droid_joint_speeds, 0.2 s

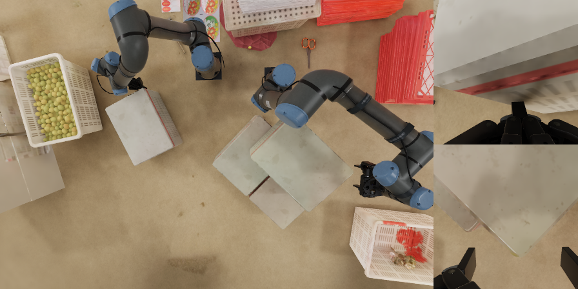R joints -220 -104 -68 -109 81 140, -399 -620 518, -6 24 -97, 97 23 0, 87. L joints -344 -121 -108 -76 122 -98, -214 592 152, -22 -67 -71, -51 70 -50, 0. Camera -242 -56 1617, -15 8 -99, 21 -97 -11

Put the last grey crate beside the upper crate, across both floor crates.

[0.00, 0.00, 0.00, 0.00, 0.00, 0.00, 0.00, 0.03, 0.08, -0.16, 0.14, 0.06, 0.11, 1.00]
